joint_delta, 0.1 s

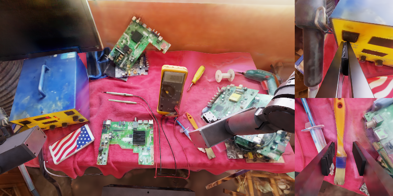R joints 130 -74 -123 -84 25 106 21, 423 -192 31, 16 8 -98, 42 -91 0, 30. L joints 93 97 -58 -103 61 92 -66, 390 389 107, 66 39 -64, 50 -87 -1, 0. Camera 294 -10 529, 46 4 -89, 4 -100 -2

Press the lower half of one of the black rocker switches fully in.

R506495500493498513504499 L492498495504493500503500
